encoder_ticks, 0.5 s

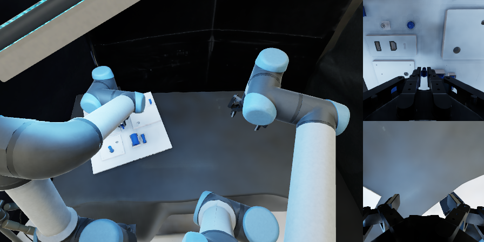R joints -205 -116 116 -90 -89 17, 335 -253 313, 1 1 -100, -66 -75 -1, 85. L joints -192 -73 110 -117 -95 -28, 507 254 89, -19 -5 -98, 28 -96 -1, 11. Camera -81 5 982, 54 -4 -84, -7 -100 0
-284,726,3364,1024,1032,2238,85,-139,1215,3295,721,967,1729,11

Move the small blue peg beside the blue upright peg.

-284,726,3364,1024,1032,2238,85,-92,1203,3370,709,953,1780,0
